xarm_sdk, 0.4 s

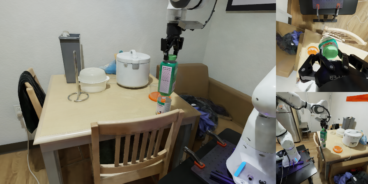R 461 -33 340, 0 0 -100, 1 100 0, 66. Camera -60 645 531, 67 -61 -42, -65 -76 5
arm.set_servo_cartesian([460.8, -33.0, 340.4, 179.9, -0.1, 179.4])
arm.set_gripper_position(645)

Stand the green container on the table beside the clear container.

arm.set_servo_cartesian([459.0, -32.9, 341.3, 179.9, 0.1, 179.6])
arm.set_gripper_position(174)
